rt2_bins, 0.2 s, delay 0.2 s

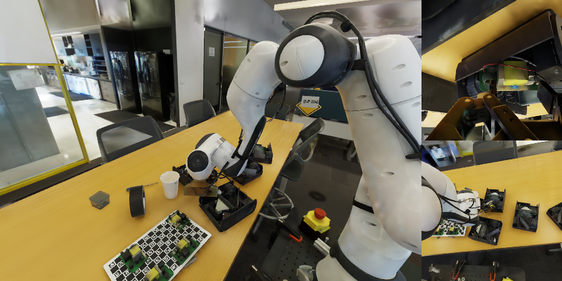R 607 -44 73, 46 -53 -71, 77 64 2, 49. Camera 117 462 603, 59 -68 -42, -74 -67 4

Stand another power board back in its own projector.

0 125 144 133 142 139 121 107
